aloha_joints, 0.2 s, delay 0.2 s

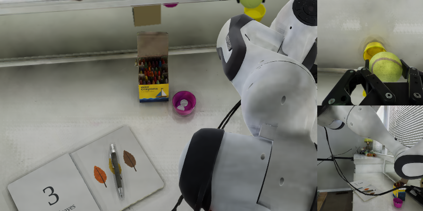R joints -26 39 1 -92 13 147 -35, 697 -315 71, 30 0 -95, 0 100 0, 63. Camera 8 50 1149, 49 -7 -87, -14 -99 0
[-0.461, 0.686, 0.016, -1.599, 0.222, 2.570, -0.606, 0.72]

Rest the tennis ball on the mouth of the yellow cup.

[-0.473, 0.749, 0.013, -1.519, 0.227, 2.551, -0.623, 0.26]
